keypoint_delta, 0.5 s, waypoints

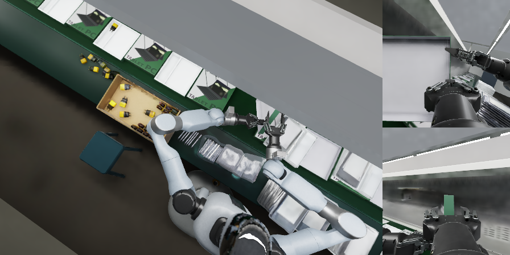R 442 999 274, 12 1 99, 99 -1 -12, 68. L 433 1084 239, 99 0 -12, -11 -31 -94, 2. Camera 1368, 0 98 19, 100 0 0

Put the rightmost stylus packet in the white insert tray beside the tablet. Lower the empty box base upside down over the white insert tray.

R499500501566500492431501508 L500500500501501504500498496
